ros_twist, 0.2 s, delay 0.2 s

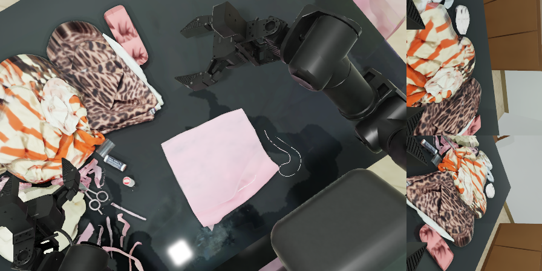R 513 -34 217, 49 67 -56, 77 -63 -8, 108. L 487 347 179, 80 -21 -56, -25 -97 0, 108. Camera 185 114 1066, 17 -11 -98, -56 -83 0

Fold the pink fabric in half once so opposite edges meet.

right_twist: {linear: {x: -0.169, y: 0.147, z: -0.125}, angular: {x: -0.63, y: 0.21, z: 0.72}}
right_gripper: {position: 0.108}
left_twist: {linear: {x: 0.000, y: 0.000, z: 0.000}, angular: {x: 0.00, y: 0.00, z: 0.00}}
left_gripper: {position: 0.108}
